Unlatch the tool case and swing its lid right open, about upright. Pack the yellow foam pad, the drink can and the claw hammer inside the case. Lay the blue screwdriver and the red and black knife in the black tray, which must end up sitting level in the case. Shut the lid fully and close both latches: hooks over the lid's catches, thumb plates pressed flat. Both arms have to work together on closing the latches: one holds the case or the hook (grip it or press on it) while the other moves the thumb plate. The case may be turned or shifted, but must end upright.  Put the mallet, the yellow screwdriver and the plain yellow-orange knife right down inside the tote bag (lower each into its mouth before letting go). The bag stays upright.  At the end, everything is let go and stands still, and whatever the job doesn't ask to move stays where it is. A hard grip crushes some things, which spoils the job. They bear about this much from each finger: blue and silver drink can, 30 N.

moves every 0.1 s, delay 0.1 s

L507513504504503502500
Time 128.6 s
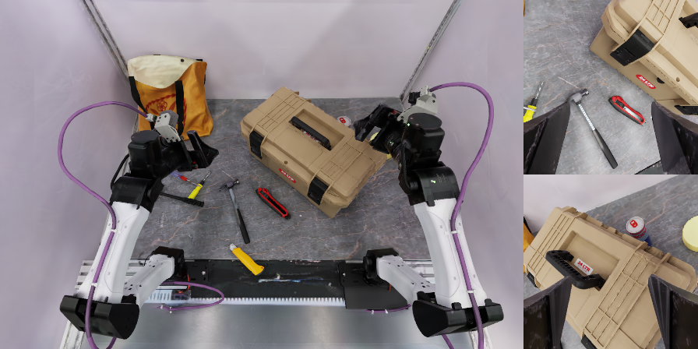C561 R569651371495531595591540492082 L457670366545541579585453476082

L513525509507506504500
L516531512510508506500
L519527516515509507500
L520519521519510507500
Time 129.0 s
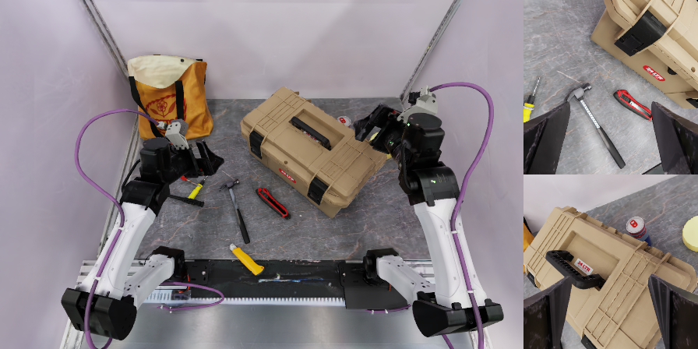C561 R569651371495531595591540492082 L460681365547544576585456472082

L522520524521511507500
L516509521518508505500
L517508521519508505500
L520507522521509505500
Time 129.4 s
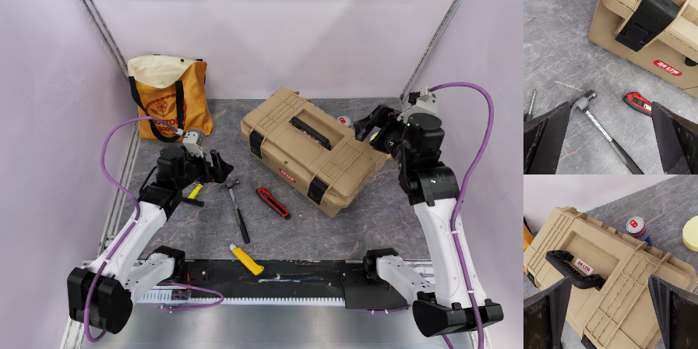C561 R569651371495531595591540492082 L465693369552539575585465459082

L523514522521511505500
L525521522521512506500
L526516524523512506500
L527508523524513505500
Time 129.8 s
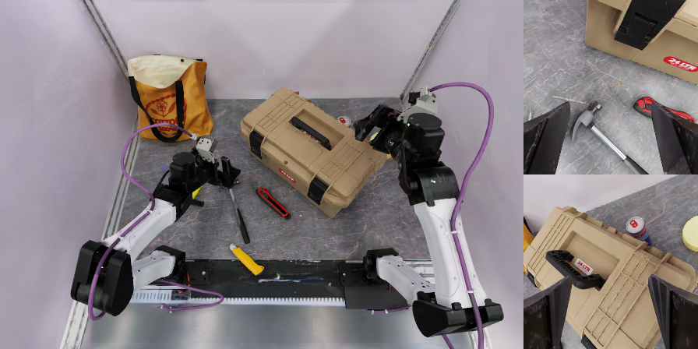C561 R569651371495531595591540492082 L470704373557537574582475449082

L529504523525513504500
L528500522524513503500
L528498520523513503500
L524495517520511502500
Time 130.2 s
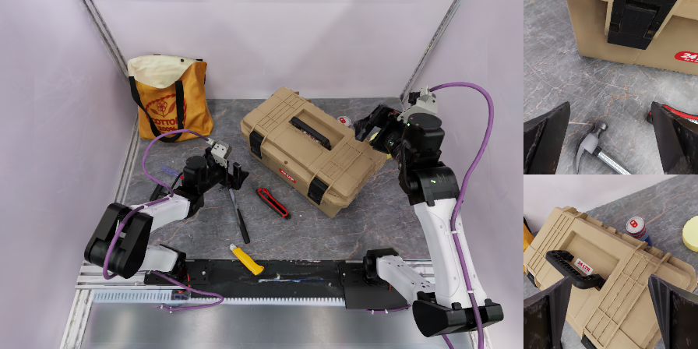C561 R569651371495531595591540492082 L477714378562532572578487438082

L521489516517508500500
L519485515514506499500
L518483515511505498500
L517482515509504497500
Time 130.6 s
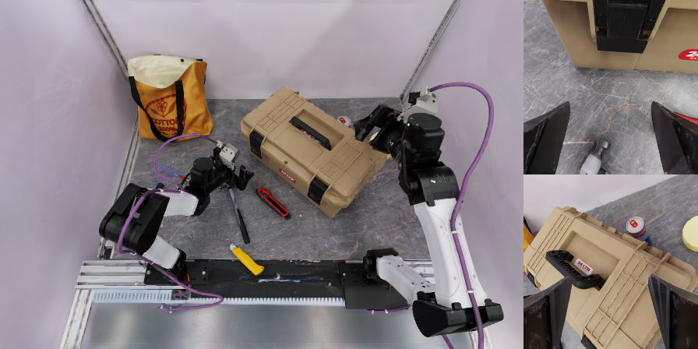C561 R569651371495531595591540492082 L481717381566528570574495433082

L516481516509503497500
L515483515508502497500
L514485514507502497500
L513485514507502497500
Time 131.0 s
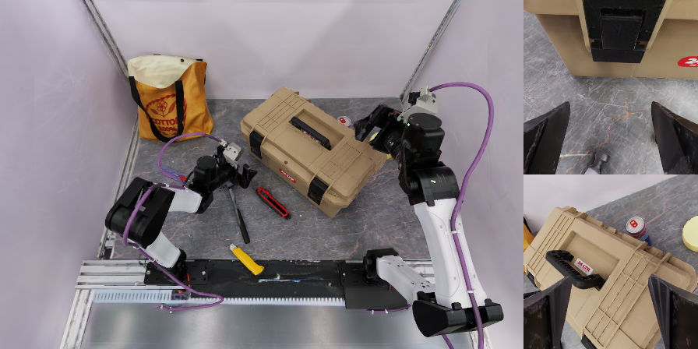C561 R569651371495531595591540492082 L485718383567526569572496431082

L510484513507501498500
L509483511506501498500
L508483510506501498500
L507483510506501498500
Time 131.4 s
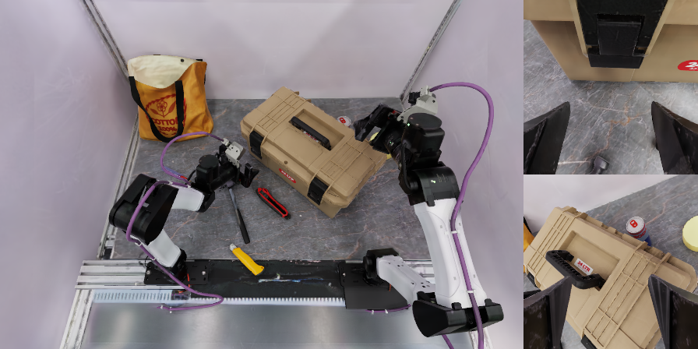C561 R569651371495531595591540492082 L486718384568526569572496431082

L506485509506500498500
L506486508505500498500
L505487507505500498500
L503490505504500499500
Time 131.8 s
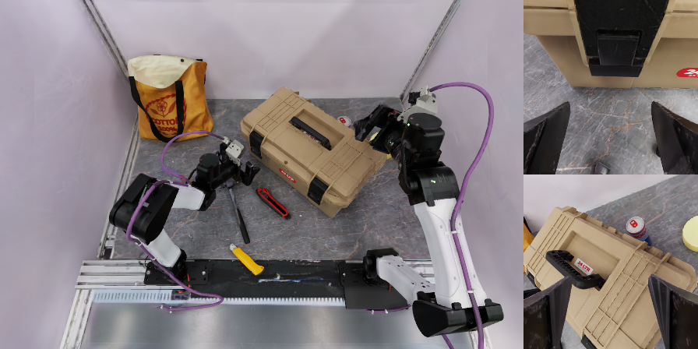C561 R569651371495531595591540492082 L487716385568523570572497431082

L501495503
hold
hold
hold
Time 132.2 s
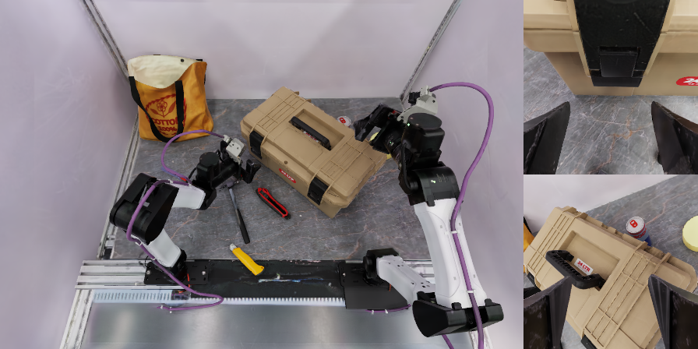C561 R569651371495531595591540492082 L487714387568521570572499431082

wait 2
L504500502
L508499505
L510499506
L508500505
L505502504
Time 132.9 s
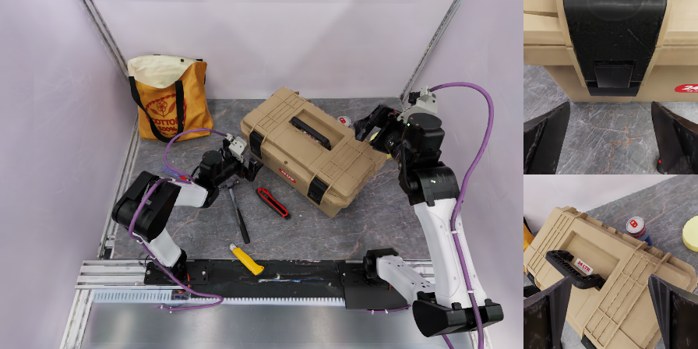C561 R569651371495531595591540492082 L490713388568520570572499430082

L504504504498498500500
L505504505497498500500
L506505505497498500500
L504504504
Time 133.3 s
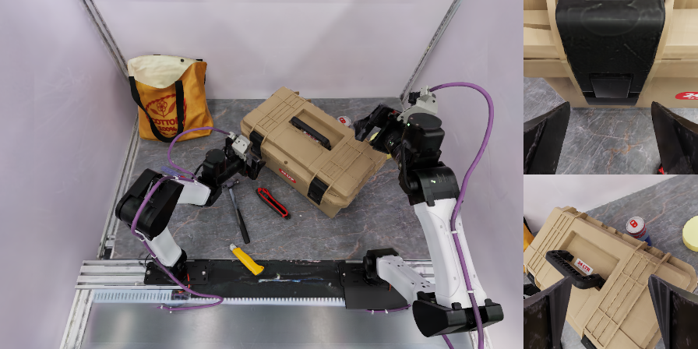C561 R569651371495531595591540492082 L492712390568519571572500431082

L501505502497499500500
L499506500496499500500
L499505499497500500500
L499505499497500500500
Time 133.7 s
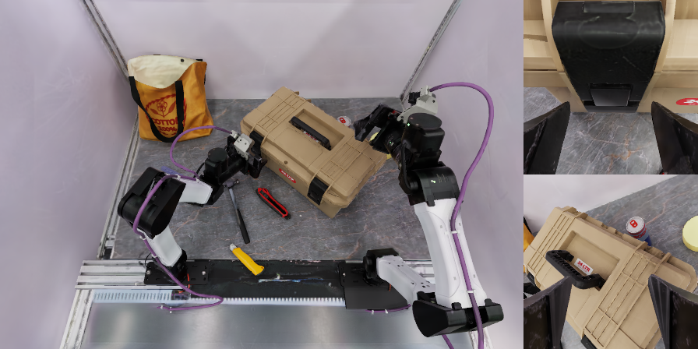C561 R569651371495531595591540492082 L493712391568519571572501431082

L499506499496500500500
L499506499496500500500
L499505499497500500500
L499504499
L500502499
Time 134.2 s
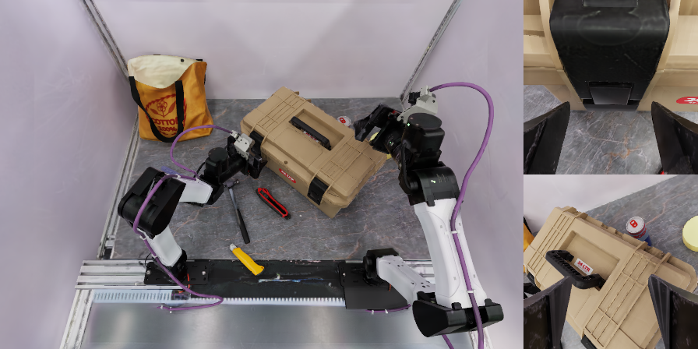C561 R569651371495531595591540492082 L493713391567521571573499431082

hold
hold
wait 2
L500499499500500500494
L500499499500500500494
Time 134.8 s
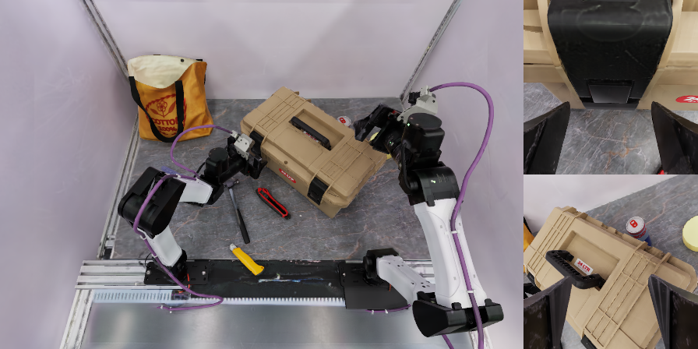C561 R569651371495531595591540492082 L493714390567521571572499431081

L500499499500500500488
L500499499500500500488
L500499500500500500488
L500499500500500500488
